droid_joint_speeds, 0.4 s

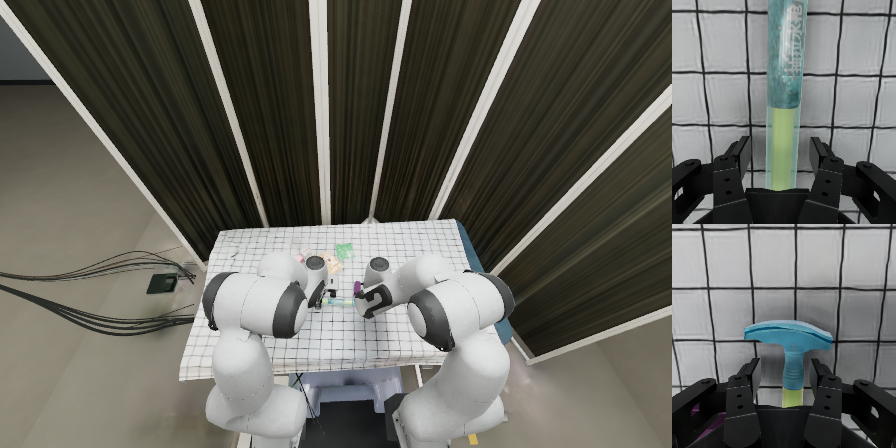R joints 10 15 8 -148 -7 163 70, 418 -104 26, 0 0 -100, -100 1 0, 42. L joints -8 15 -7 -148 7 163 24, 420 126 27, 0 0 -100, -100 1 0, 50. Camera -53 49 1141, 64 0 -77, 1 -100 0

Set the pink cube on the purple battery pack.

[-0.10, -0.60, 0.08, -0.14, 0.27, -0.46, -0.26, 0.56, 0.07, -0.25, -0.02, 0.11, -0.16, -0.35, 0.00, 0.41]
